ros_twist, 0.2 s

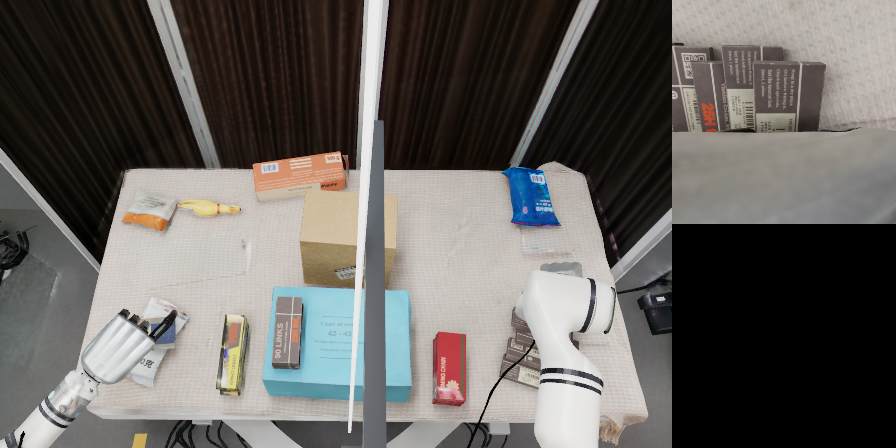R 430 -415 44, -26 7 -96, 93 -26 -27, 47, tips -19 86 125, -34 125 144, -31 76 88, -43 78 70, -59 76 60. L 300 362 207, 56 -34 -76, 43 -66 61, 87, tips 2 72 139, 15 145 149, 19 75 87, 34 77 76, 49 78 63. Camera -33 17 1200, 49 2 -87, 3 -100 -1

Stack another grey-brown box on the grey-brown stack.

right_twist: {linear: {x: -0.007, y: 0.010, z: 0.219}, angular: {x: 0.05, y: -0.04, z: 0.50}}
right_gripper: {position: 0.028}
right_thumb: {thumb_x: 0.000, thumb_y: 0.000, thumb_z: 0.000}
right_index: {index_x: 0.000, index_y: 0.000, index_z: 0.000}
right_middle: {middle_x: 0.000, middle_y: 0.000, middle_z: 0.000}
right_ring: {ring_x: 0.000, ring_y: 0.000, ring_z: 0.000}
right_little: {little_x: 0.000, little_y: 0.000, little_z: 0.000}
left_twist: {linear: {x: 0.000, y: 0.000, z: 0.000}, angular: {x: 0.00, y: 0.00, z: 0.00}}
left_gripper: {position: 0.090}
left_thumb: {thumb_x: 0.000, thumb_y: 0.000, thumb_z: 0.000}
left_index: {index_x: 0.000, index_y: 0.000, index_z: 0.000}
left_middle: {middle_x: 0.000, middle_y: 0.000, middle_z: 0.000}
left_ring: {ring_x: 0.000, ring_y: 0.000, ring_z: 0.000}
left_little: {little_x: 0.000, little_y: 0.000, little_z: 0.000}
